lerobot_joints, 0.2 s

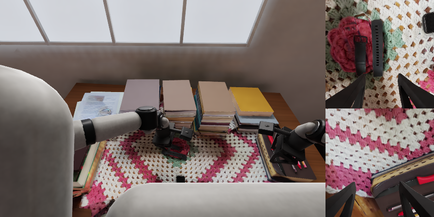R joints -61 82 -90 -108 30 27 -30, 341 -338 151, 8 15 -99, 87 -50 0, 57. L joints -34 38 -66 -107 -21 35 -60, 416 34 83, -7 -23 -97, -96 29 0, 43. Torso joints 720. Base. Camera 61 61 672, 69 0 -72, 0 -100 0
{"right_j1.pos": -61.5, "right_j2.pos": 81.7, "right_j3.pos": -89.8, "right_j4.pos": -108.3, "right_j5.pos": 29.7, "right_j6.pos": 26.7, "right_j7.pos": -29.7, "right_grip.pos": 63, "left_j1.pos": -34.4, "left_j2.pos": 38.1, "left_j3.pos": -65.8, "left_j4.pos": -106.9, "left_j5.pos": -21.0, "left_j6.pos": 35.4, "left_j7.pos": -60.5, "left_grip.pos": 48, "t1.pos": 720.0, "forward.pos": 0.0, "left.pos": 0.0, "turn_left.pos": 0.0}

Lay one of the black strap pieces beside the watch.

{"right_j1.pos": -61.5, "right_j2.pos": 81.7, "right_j3.pos": -89.8, "right_j4.pos": -108.3, "right_j5.pos": 29.7, "right_j6.pos": 26.7, "right_j7.pos": -29.7, "right_grip.pos": 65, "left_j1.pos": -34.0, "left_j2.pos": 37.7, "left_j3.pos": -65.6, "left_j4.pos": -105.9, "left_j5.pos": -21.5, "left_j6.pos": 34.8, "left_j7.pos": -60.5, "left_grip.pos": 48, "t1.pos": 720.0, "forward.pos": 0.0, "left.pos": 0.0, "turn_left.pos": 0.0}
